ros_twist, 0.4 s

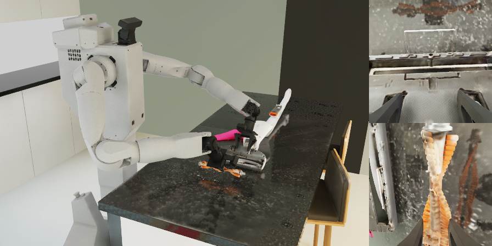R 615 -95 67, 23 55 -80, -16 -79 -59, 27. L 672 121 87, -13 -56 -82, -97 24 -2, 61. Base. Camera 940 -1694 885, -29 89 -34, 95 31 0

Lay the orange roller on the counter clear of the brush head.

right_twist: {linear: {x: -0.011, y: -0.034, z: -0.043}, angular: {x: 0.02, y: -0.01, z: 0.00}}
right_gripper: {position: 0.000}
left_twist: {linear: {x: 0.000, y: 0.000, z: 0.000}, angular: {x: 0.00, y: 0.00, z: 0.00}}
left_gripper: {position: 0.062}
cmd_vel: {linear: {x: 0.000, y: 0.000}, angular: {z: 0.000}}
